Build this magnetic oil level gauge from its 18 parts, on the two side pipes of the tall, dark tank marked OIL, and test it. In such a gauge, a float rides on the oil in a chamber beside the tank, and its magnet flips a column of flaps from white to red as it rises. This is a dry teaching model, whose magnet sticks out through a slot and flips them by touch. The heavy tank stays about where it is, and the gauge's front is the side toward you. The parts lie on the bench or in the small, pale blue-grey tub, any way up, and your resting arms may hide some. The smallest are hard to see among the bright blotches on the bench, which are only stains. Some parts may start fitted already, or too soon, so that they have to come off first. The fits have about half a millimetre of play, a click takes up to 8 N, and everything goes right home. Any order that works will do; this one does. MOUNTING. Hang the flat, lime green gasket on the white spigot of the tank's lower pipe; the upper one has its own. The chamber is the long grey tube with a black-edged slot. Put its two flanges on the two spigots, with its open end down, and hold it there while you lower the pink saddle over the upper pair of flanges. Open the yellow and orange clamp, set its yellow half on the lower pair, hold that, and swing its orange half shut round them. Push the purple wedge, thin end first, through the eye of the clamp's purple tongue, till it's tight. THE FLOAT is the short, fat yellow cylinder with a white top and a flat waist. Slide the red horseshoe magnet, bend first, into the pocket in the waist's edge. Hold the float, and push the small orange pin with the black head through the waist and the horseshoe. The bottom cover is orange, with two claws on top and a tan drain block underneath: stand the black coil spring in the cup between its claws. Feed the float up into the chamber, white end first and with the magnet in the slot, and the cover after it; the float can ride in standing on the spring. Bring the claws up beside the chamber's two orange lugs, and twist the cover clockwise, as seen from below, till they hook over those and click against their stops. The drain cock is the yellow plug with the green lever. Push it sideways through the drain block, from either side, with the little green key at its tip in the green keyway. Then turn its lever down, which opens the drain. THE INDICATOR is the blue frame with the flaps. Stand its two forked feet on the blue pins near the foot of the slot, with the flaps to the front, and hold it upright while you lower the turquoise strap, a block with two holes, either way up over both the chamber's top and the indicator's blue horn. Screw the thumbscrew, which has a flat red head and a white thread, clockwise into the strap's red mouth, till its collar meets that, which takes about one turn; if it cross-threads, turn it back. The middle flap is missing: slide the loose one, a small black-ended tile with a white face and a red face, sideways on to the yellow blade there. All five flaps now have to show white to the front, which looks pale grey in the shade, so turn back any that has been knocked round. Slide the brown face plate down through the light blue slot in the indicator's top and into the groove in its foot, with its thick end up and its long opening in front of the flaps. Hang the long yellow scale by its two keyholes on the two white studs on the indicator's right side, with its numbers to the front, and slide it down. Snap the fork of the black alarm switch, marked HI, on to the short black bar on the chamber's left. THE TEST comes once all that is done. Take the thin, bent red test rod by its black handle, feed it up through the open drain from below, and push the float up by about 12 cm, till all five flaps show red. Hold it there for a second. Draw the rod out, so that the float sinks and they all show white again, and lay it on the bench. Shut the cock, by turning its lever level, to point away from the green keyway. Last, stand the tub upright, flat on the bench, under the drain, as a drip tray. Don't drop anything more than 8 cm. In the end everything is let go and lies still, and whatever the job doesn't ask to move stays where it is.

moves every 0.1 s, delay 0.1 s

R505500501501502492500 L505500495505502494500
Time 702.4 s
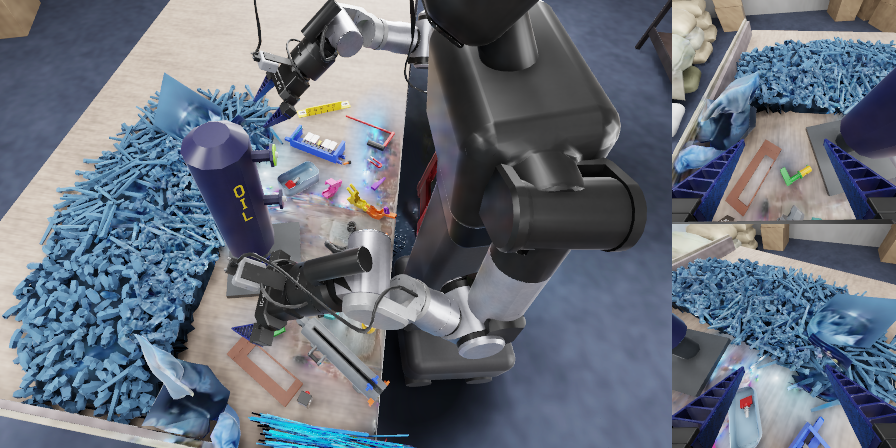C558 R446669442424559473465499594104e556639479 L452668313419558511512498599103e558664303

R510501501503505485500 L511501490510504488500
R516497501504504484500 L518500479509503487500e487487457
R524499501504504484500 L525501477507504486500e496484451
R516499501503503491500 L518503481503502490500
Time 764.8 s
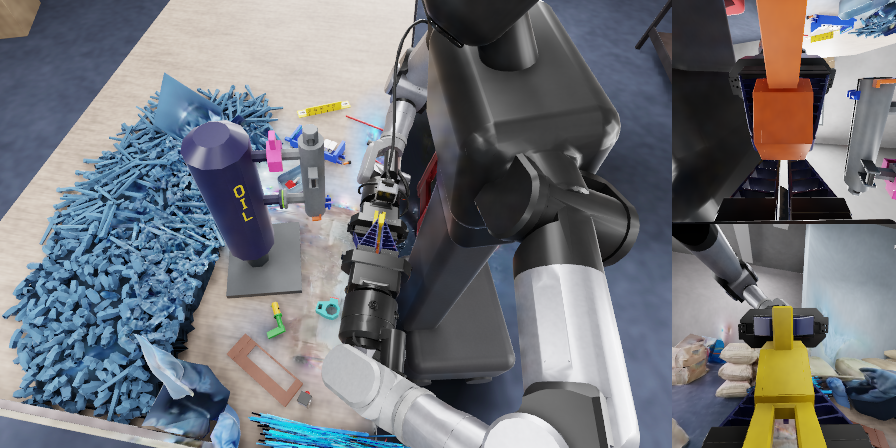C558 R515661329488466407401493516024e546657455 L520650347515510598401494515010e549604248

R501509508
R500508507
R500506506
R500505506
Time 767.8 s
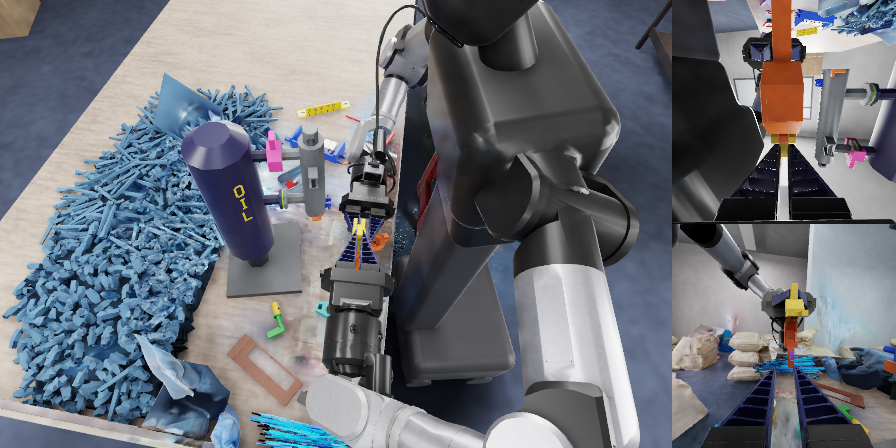C558 R510670347492476403401495509024e541647468 L507645338507504600400498507010e548604249

R471506519506497499500 L465494497501496499490
R469506518506497499500 L466495499501496499490
R469505518506497500500 L466495499501496499490e480502507
R481504511504498500500 L478497499e485497505
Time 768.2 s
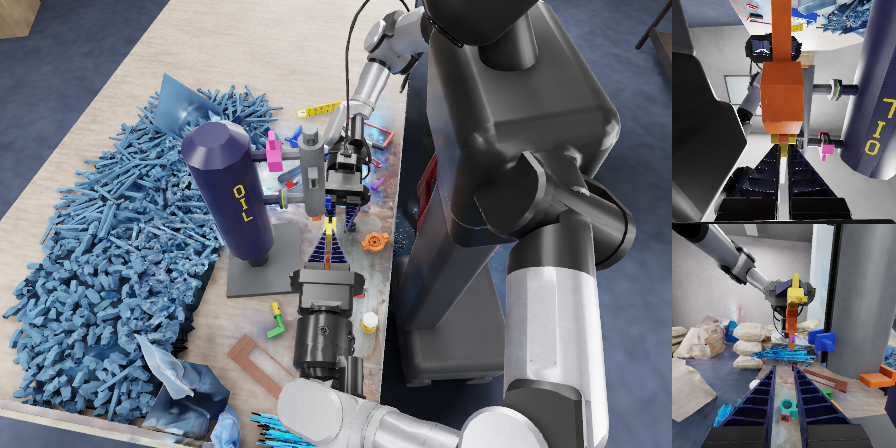C558 R498672355496485401400496504024e531640471 L493643338501502600400500501010e543608251

R481504510504498500500 L480499502499499500490
R475505513505497499500 L473497504500498500490
R466505517506497500500 L467496504500496500490
R480504511504498500500 L479498502
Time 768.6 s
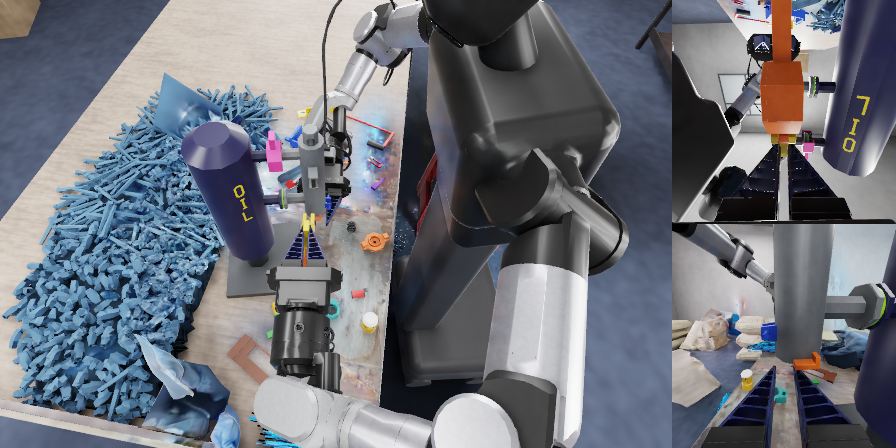C558 R488673360500491400400497500024e524635471 L483642339498502600400501498010e537609253

R482504509505498500500 L485497504500498500490e489494504
R482504509505497498500 L485497507500498499490e488492505
R478502510505498500500 L486499507499498500490
R484503508504498500500 L489500505
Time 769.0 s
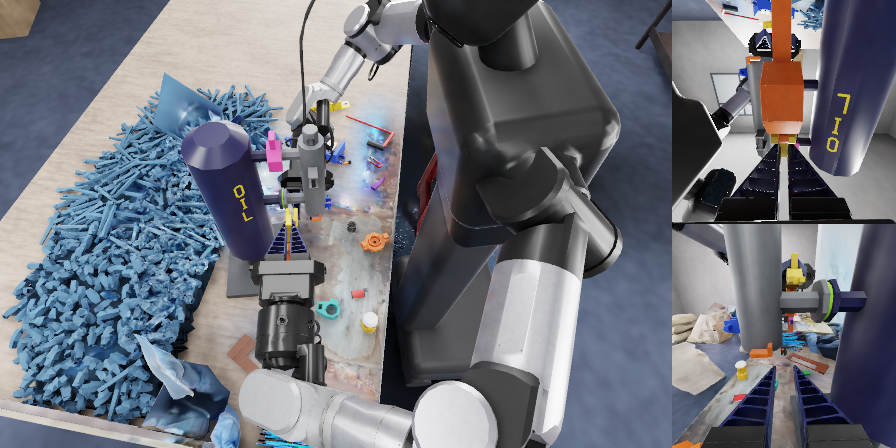C558 R480674364503497400400498497024e518631469 L477641341495502600400501495010e532608255

R488502506503498500500 L492499503500498500490
R491503505503498499500 L494499505
R493503504504498499500 L497499506e494492502
R494502503504498500500 L498498507e493491502
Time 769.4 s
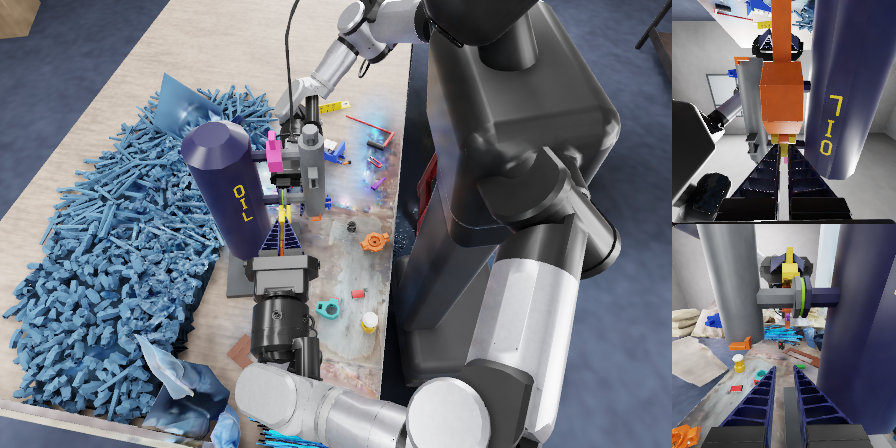C558 R474675366506503400400499494024e514629467 L473640343492501600400501492010e531608256

R494501503503498500500 L500500505499500501490
R494501503503498499500 L499500505
R495502502503498499500 L499499504
R496502502503498500500 L499499505500499500490
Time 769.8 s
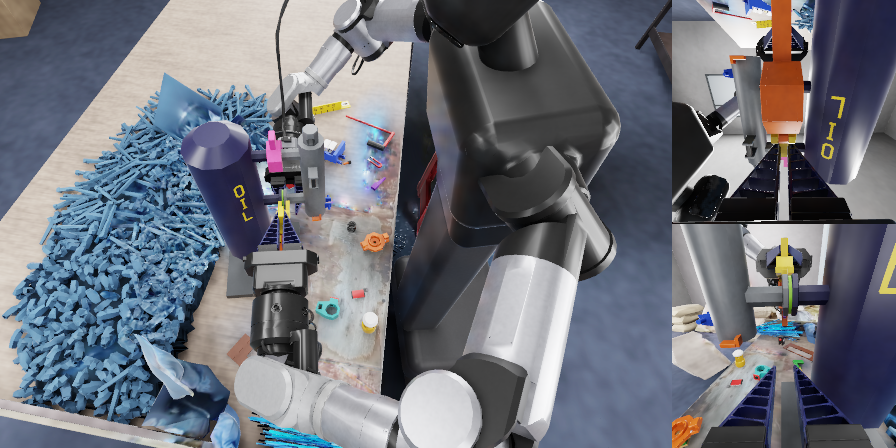C558 R472675367508507401400500492024e512627466 L473641345492502600400501492010e529606257

R497502502 L499499504
R498500501 Le496493501
R500501501 Le496493501
hold
